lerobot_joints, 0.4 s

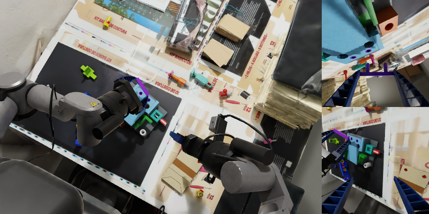R joints -53 -101 54 -120 -125 49 -69, 319 -200 178, 14 55 -82, 4 -83 -56, 87. L joints -54 32 -57 -123 15 94 -133, 428 11 118, 68 -13 -72, 47 83 30, 71. Camera 229 -168 971, 19 10 -98, 44 -90 0
{"right_j1.pos": -52.8, "right_j2.pos": -100.9, "right_j3.pos": 53.7, "right_j4.pos": -119.7, "right_j5.pos": -125.4, "right_j6.pos": 49.3, "right_j7.pos": -69.4, "right_grip.pos": 85, "left_j1.pos": -53.7, "left_j2.pos": 32.3, "left_j3.pos": -57.2, "left_j4.pos": -122.6, "left_j5.pos": 14.8, "left_j6.pos": 93.5, "left_j7.pos": -133.2, "left_grip.pos": 70}

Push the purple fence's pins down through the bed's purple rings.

{"right_j1.pos": -52.8, "right_j2.pos": -100.9, "right_j3.pos": 53.7, "right_j4.pos": -119.7, "right_j5.pos": -125.4, "right_j6.pos": 49.3, "right_j7.pos": -69.4, "right_grip.pos": 84, "left_j1.pos": -46.0, "left_j2.pos": 27.6, "left_j3.pos": -52.0, "left_j4.pos": -126.1, "left_j5.pos": 8.9, "left_j6.pos": 95.7, "left_j7.pos": -143.1, "left_grip.pos": 57}
